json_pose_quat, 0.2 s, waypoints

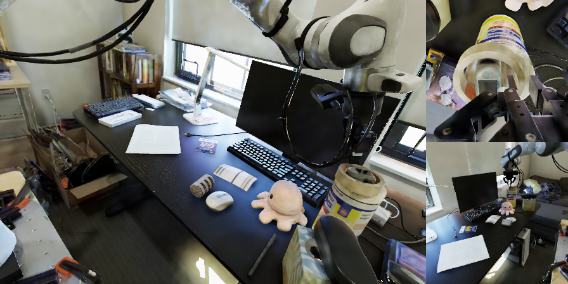R 670 -446 260, 10 -22 -97, 88 47 -2, 22. Camera 68 -457 491, 71 53 -45, 65 -75 13
{"arm": {"position": [0.670, -0.446, 0.260], "rotation": [0.098, 0.509, 0.852, -0.070], "gripper": 0.022}}

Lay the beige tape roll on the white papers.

{"arm": {"position": [0.679, -0.452, 0.244], "rotation": [0.113, 0.509, 0.851, -0.067], "gripper": 0.023}}
